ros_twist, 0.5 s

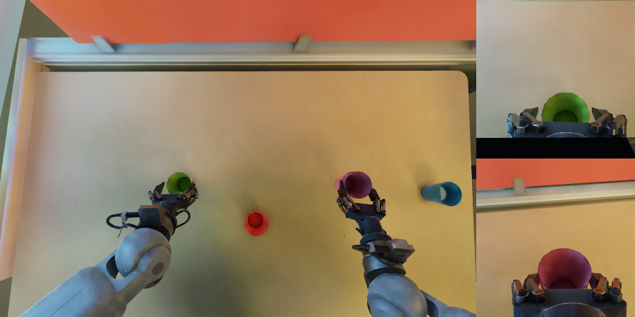R 593 -268 133, 76 -7 -65, -9 -100 0, 75. L 593 248 105, 52 3 -85, 5 -100 -1, 89. Camera 588 62 808, 11 1 -99, 1 -100 -1

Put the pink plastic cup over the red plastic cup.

right_twist: {linear: {x: -0.021, y: 0.047, z: 0.016}, angular: {x: 0.00, y: 0.00, z: 0.08}}
right_gripper: {position: 0.035}
left_twist: {linear: {x: 0.001, y: 0.001, z: -0.010}, angular: {x: 0.00, y: -0.14, z: 0.00}}
left_gripper: {position: 0.089}
